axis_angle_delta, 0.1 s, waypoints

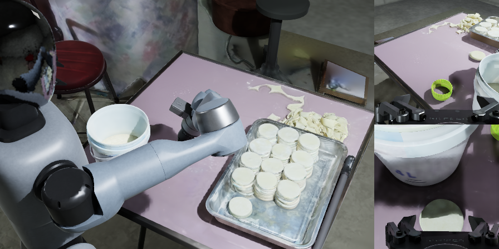R 457 83 46, -21 39 -90, 88 47 0, 83. L 302 441 248, 75 -33 -57, -40 -92 0, 103. Camera -224 -858 1243, 46 58 -67, 78 -63 0

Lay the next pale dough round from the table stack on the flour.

right position: -0.1 0.1 -0.8; rotation: -0.21 -0.66 0.72 0.3; gripper: 8.4
